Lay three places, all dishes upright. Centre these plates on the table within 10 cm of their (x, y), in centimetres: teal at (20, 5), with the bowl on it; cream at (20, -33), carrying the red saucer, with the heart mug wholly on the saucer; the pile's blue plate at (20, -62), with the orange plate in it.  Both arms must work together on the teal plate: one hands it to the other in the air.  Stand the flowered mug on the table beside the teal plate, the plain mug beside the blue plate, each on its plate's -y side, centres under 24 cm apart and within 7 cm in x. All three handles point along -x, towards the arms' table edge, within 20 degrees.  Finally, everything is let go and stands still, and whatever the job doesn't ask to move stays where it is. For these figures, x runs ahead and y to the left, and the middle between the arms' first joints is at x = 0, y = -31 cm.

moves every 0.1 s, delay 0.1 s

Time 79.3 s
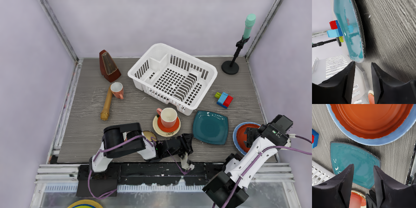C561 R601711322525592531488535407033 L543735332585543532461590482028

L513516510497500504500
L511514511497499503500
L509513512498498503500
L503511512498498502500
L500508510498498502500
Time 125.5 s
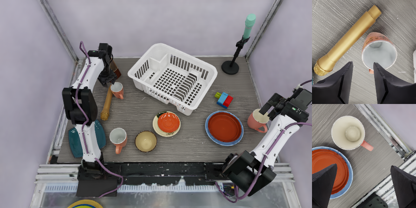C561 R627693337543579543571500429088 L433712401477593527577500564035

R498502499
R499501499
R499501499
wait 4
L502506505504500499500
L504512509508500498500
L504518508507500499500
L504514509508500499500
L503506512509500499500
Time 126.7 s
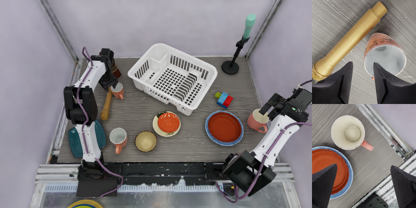C561 R627693337543579543570500429088 L433720399477594525577502564035

L502507511508500499500
L501505508507499499500
L500504507506499499500
L500500503504500499500
L500496500502500499500
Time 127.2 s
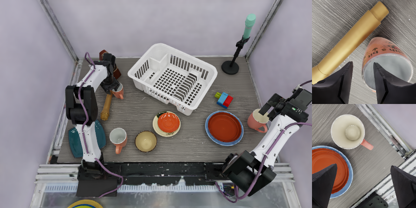C561 R627693336543579543570500429088 L434727399477594526577501564035

L500493501
L500492502
L500492502503500499487
L500492502502500499487
L500492502502500499490
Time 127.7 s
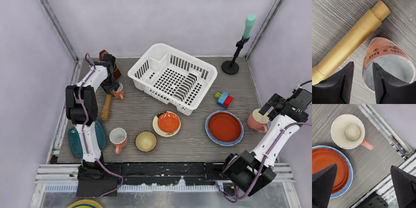C561 R627693336543580543570500429088 L434727399477594526577501564032

L500492502
L500492502
L500492502
L500493502502500500478
L500493502502500500478
L500493501502500500488
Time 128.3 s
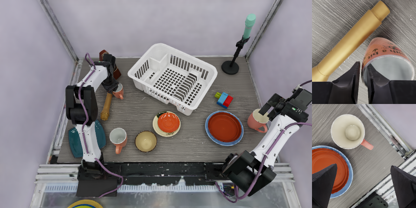C561 R627693336543580543570500429088 L434727399477594526577501564010

L500493502502500499495
L500493501502500499495
L500494501502500500495
L500489495499500500495
L499485488495500500495
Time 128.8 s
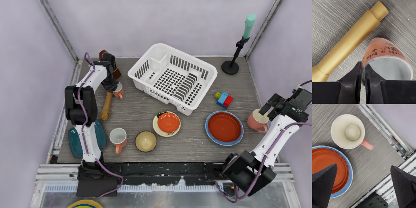C561 R627693336543580543570500429088 L434726399477593527577500564007

L498477488494500500495
L500468493496500500495
L501472504502500500495
L502482511505500499495
L501493508504500500494
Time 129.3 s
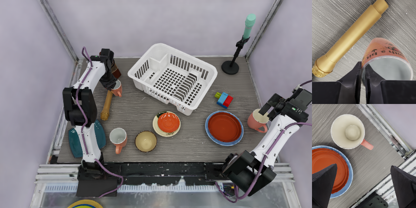C561 R627693336543580543570500429088 L433718397477594525577502564007

L500499507
L500499507
L500499507
L500499507
L500499507
L500499507
L500499507
L500500506
L500501504
L500503502
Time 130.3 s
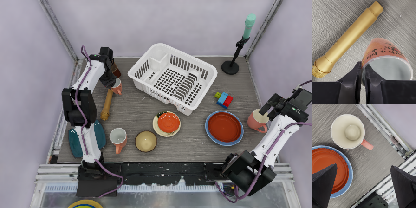C561 R627693336543580543570500429088 L434715399477593528577499564007

L500503500
L500503500
L500503500
L500503500
L500503500
L500503500
L500503500
L500503499
L499503499
L510500489498503500494
L521496479497506500494
L540490462496511501494
L554484445496515501495
L562475435497516501495
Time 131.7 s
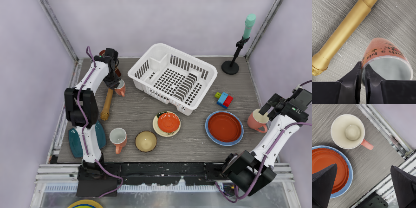C561 R627693336543580543570500429088 L441717396479594528581501558007

L563468433499516501495
L563477440501512500494
L563491445500509501494
L563506449499506501495
L563513453498505502494
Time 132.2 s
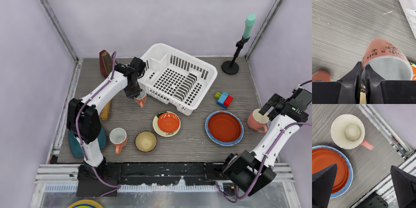C561 R627693336543580543570500429088 L471708376488593536593498536007

L555517458498504502495
L548520464497503503495
L538520472497502503495
L533514479498502503494
L529509485500502501495
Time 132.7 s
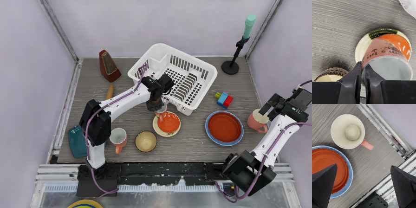C561 R627693336543580543570500429088 L496714361492593535597499525007

L527507489501502500494
L519511493501501500495
L513515498501501499494
L506517501
L500517501
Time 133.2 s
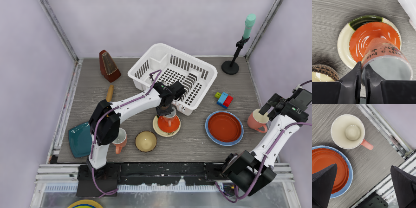C561 R627693336543580543570500429088 L506718358495593536598497520007

L495519497499500502494
L491520494498500504495
L489516493497500505495
L487514492497500506495
L488511492497500505495
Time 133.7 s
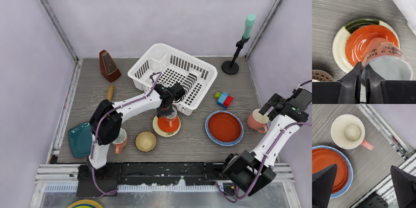C561 R627693336543580543570500429088 L507721358496593537598496520007

L488510492497500505495
L488510492497500505529
L488510493497500505529
L489509493497500505525
L489510492497500505500
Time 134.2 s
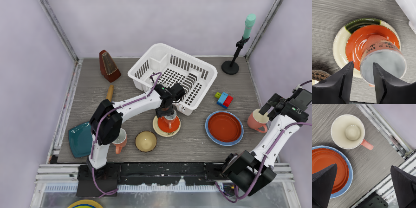C561 R627693336543580543570500429088 L506721358496593537598497520034

L489509493498500505500
L490508494498500504500
L494503496
L497500498
L498499499
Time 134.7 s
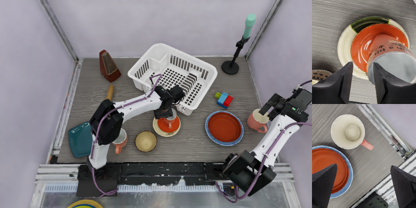C561 R627693336543580543570500429088 L504724357492593535598500520034

L498499499
L499499499
hold
hold
hold
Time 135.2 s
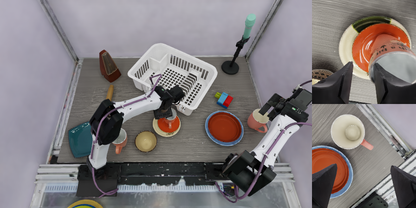C561 R627693336543579543570500429088 L504724356492593535598501520034

hold
L493487494498500503500
L485476489495500507500
L485456484497502507500
L488439482500505506500
L492443463504511504500
L494449446507516504500
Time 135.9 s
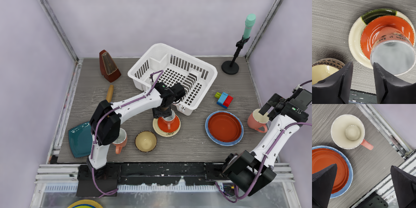C561 R627693336543579543570500429088 L501715353486594533598508518034

L499477434507520504500
L502504432505520506500
L501530451502515506500
L503541471501509504500
L501528489500503501500
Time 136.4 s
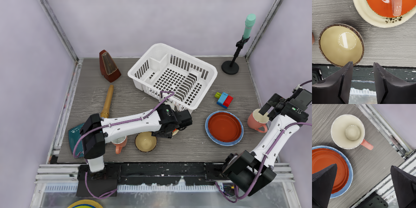C561 R627693336543579543570500429088 L500711327488591540598517490034

L499512498500500500500
L502501502
L502500502
L502500503
L502500503
L502500503
L502500502
L502500502
L502500501
L502500501
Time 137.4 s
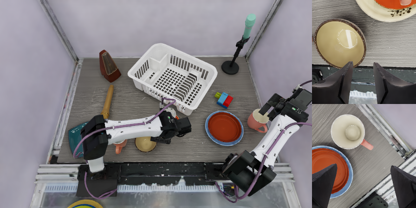C561 R627693336543579543570500429088 L499716324486591539597520488034

hold
hold
hold
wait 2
L506510505501500497500
L512520509502501494500
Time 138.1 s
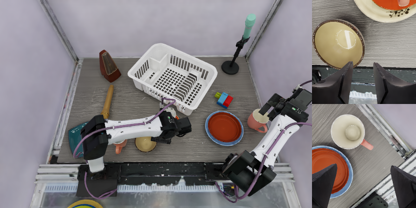C561 R627693336543579543570500429088 L499717325487591539598519489034

L509527510502501494500
L506527510501500496500
L503525509
L501523507
L498522504500501500500
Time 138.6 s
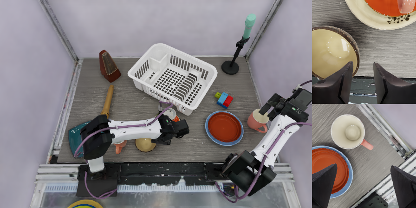C561 R627693336543579543570500429088 L500726326490591540598515490034

L496520503499502502500
L495513503499502503500
L493509502498502505500
L493507501498501505487
L494506501498502505487
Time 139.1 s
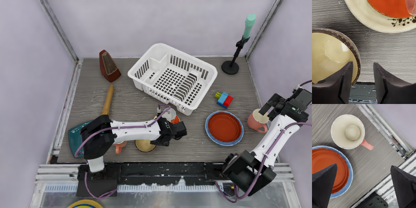C561 R627693336543579543570500429088 L498730326490591540599515491033

L494506501498502505491
L494506501498502505500
L494506501498502504500
L494506501498502504500
L495506501498501504478
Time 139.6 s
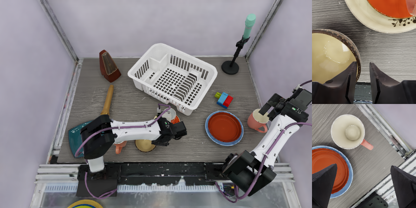C561 R627693336543579543570500429088 L498730326490591540598515491022

L496505500499501503478
L498503499499501502488
hold
hold
hold
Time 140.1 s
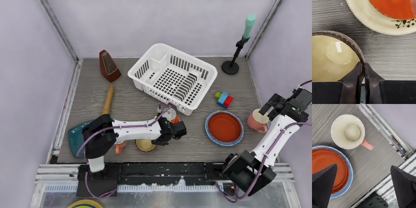C561 R627693336543579543570500429088 L497731327488591540598517489006

L494493497499500503496
L488485495498500506496
L488474495498500506496
L491463496498500504496
L504466501500500498496
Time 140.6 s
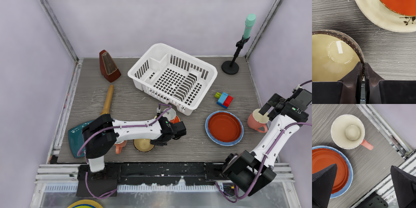C561 R627693336543579543570500429088 L494730326483591538597523489005

L512473504502500493496
L509481502502500494496
L507483502502500494496
L507483502502500494496
L507483502502500494496
L507483502502500494496
L507483502502500494496
L507483502502500495496
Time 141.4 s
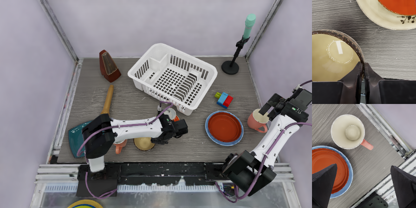C561 R627693336543579543570500429088 L496726326484591538597522489005

L506485501501500495496
L503490500
L498497499
L497502498
L498503498
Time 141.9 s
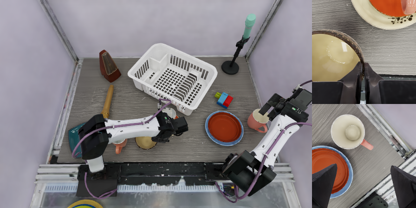C561 R627693336543579543570500429088 L498721327489591540598517489005

L499503499
L499503500
L499502500
L499502500
L499502500
L499502500
L499502500
L499502500
L499502500
L499502500
L486489501499493505496
L473476502497486508496
L466457508497478508496
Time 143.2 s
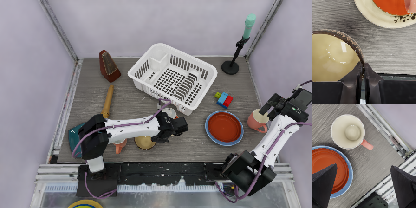C561 R627693336543579543570500429088 L496721327486591538598519490005

L466443514498473506496
L457444518499475503496
L447450519499479501496
L431463517499484500496
L425466517501487498496
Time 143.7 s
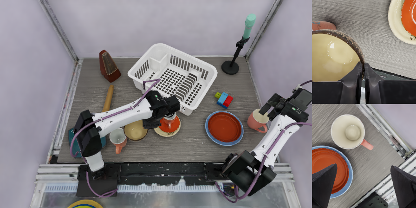C561 R627693336543579543570500429088 L484703336474591531596521518005

L422478517503490496496
L422490516503491497496
L425507516503491498496
L430517520504492497496
L434529520506492496496
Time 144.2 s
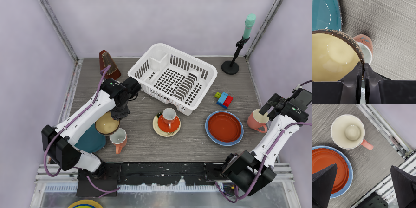C561 R627693336543579543570500429088 L454696343471592527591518538005

L436535521507491497496
L443537518507492498496
L449535518507493498496
L458532517507494499496
L463528516508494499496
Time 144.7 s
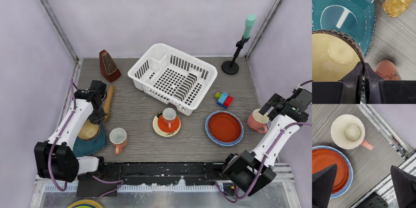C561 R627693336543579543570500429088 L423711344467592519580517557005

L472525515508496500496
L477523515508496500496
L486522514507497501496
L493521513506498501496
L498520511505499501496
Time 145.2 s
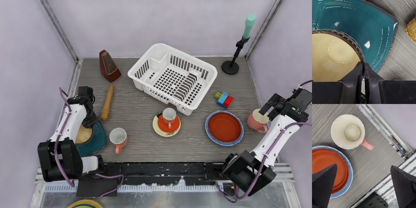C561 R627693336543579543570500429088 L413721344466592517575516565005

L499520510504500501496
L499517508503500501496
L499515508503499501496
L499510505502500501496
L499508503501500501496
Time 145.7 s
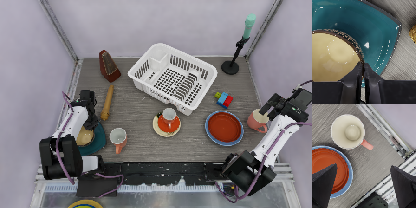C561 R627693336543579543570500429088 L413727343466593516575516565005

L499505503
L499504504
L499504504501500501526
L499504504501500501526
L499504504501499501522
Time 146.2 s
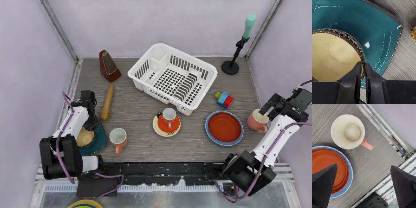C561 R627693336543579543570500429088 L413728343466593516575517565018

L499504504
L499503504
L500502502
hold
hold
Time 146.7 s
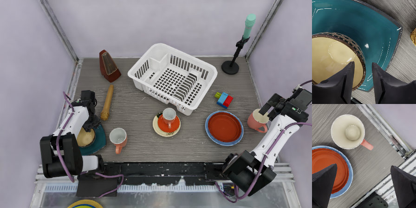C561 R627693336543579543570500429088 L413728344465592516574517565030

hold
hold
hold
L502491491496500499500
L503482482492501498500
L504462482493504496500
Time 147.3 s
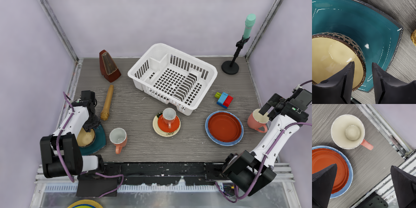C561 R627693336543579543570500429088 L413729343465592515574518565030

L505442489496508494500
L503429504506515492540
L500427512512522491540
L497441510511520493540
L496453509510517495521
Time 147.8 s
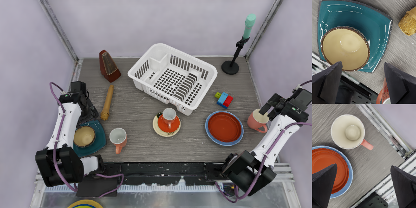C561 R627693336543579543570500429088 L412711345469593522579512560068

L498471507506510497516
L497482505505504499506
L500488503503502499500
L501489503503502499500
L501489502503502499500
